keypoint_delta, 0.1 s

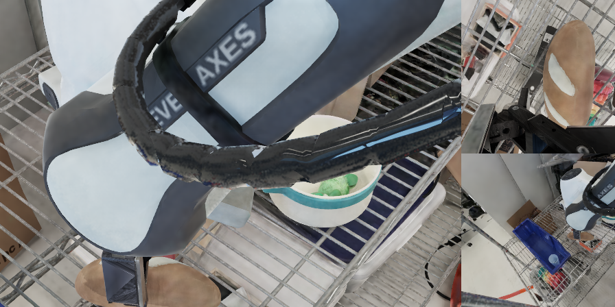R -80 547 380, -1 100 1, -12 0 -99, 88. Camera 606, 0 72 69, 100 0 0

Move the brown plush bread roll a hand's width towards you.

R507437496502500504503500495
